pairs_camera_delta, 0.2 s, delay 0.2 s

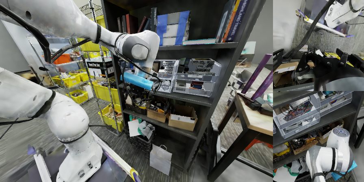R -22 67 496, -25 88 41, -91 -36 20, 88. Camera 790, -6 -88 -47

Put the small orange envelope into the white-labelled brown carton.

position x=+30 y=+0 z=+34 rotation rx=+12.4 ry=-0.5 rz=+0.2
